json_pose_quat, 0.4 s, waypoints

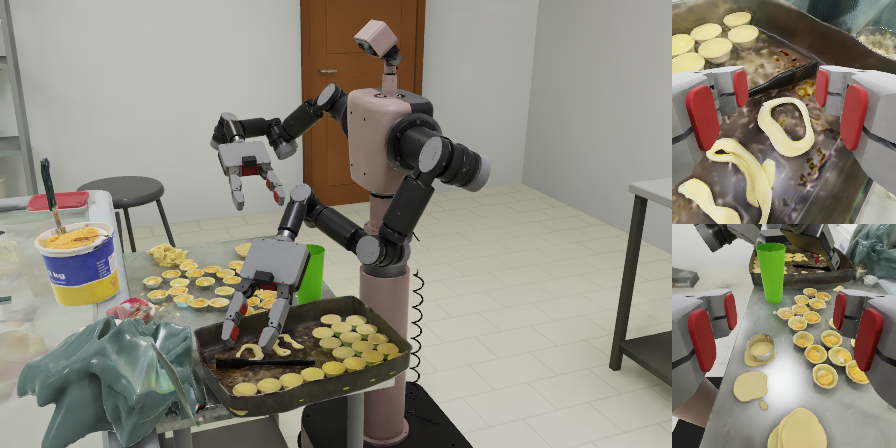R 370 -61 202, -2 91 -41, 100 1 -3, 105. L 540 462 49, 51 61 -61, 75 -66 -4, 76. Base. Camera 818 1848 845, -31 -89 -34, -94 34 0
{"right": {"position": [0.370, -0.061, 0.202], "rotation": [0.394, -0.595, -0.591, -0.375], "gripper": 0.105}, "left": {"position": [0.540, 0.462, 0.049], "rotation": [0.200, -0.821, -0.359, -0.397], "gripper": 0.076}, "base": [0.000, 0.000, 0.000]}

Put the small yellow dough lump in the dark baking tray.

{"right": {"position": [0.370, -0.061, 0.201], "gripper": 0.106}, "left": {"position": [0.541, 0.461, 0.090], "rotation": [0.198, -0.819, -0.360, -0.400], "gripper": 0.085}}
